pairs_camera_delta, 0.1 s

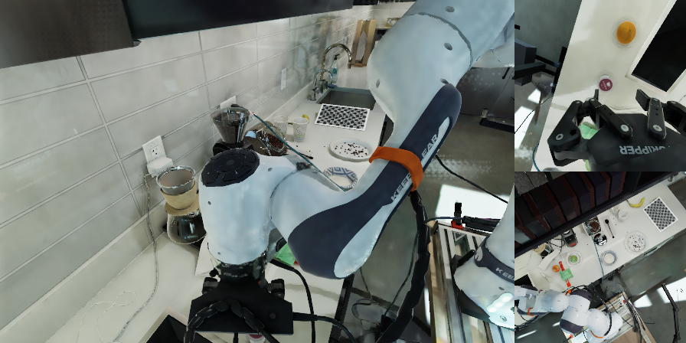R -21 276 481, 3 82 57, -100 0 5, 72. Camera 640, -3 -83 -55

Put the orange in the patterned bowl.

position x=-22 y=+29 z=-29 rotation rx=-1.1 ry=-1.1 rz=-0.8 grip=+1
